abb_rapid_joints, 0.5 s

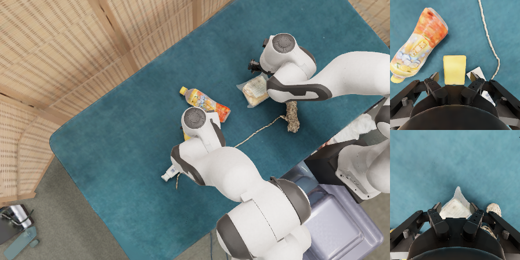R joints 9 17 4 -135 -2 151 19, 498 -137 75, -1 0 -100, -76 -64 0, 75. L joints -4 13 0 -145 0 158 64, 459 220 61, 0 0 -100, -92 39 0, 85. Camera 318 311 1444, 10 -7 -99, -55 -83 0
T_ROB_R: MoveAbsJ [8.9,16.8,3.5,-134.8,-1.9,151.4,19.0], vmax, fine, tool0;
T_ROB_R: g_MoveTo 75.3;
T_ROB_L: MoveAbsJ [-3.9,12.6,-0.1,-144.9,0.2,157.6,64.1], vmax, fine, tool0;
T_ROB_L: g_MoveTo 85.0;

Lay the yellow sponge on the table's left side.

T_ROB_R: MoveAbsJ [8.9,19.6,3.4,-134.4,-2.2,153.8,19.2], vmax, fine, tool0;
T_ROB_R: g_MoveTo 75.0;
T_ROB_L: MoveAbsJ [-3.9,15.4,-0.2,-144.3,0.3,159.9,64.3], vmax, fine, tool0;
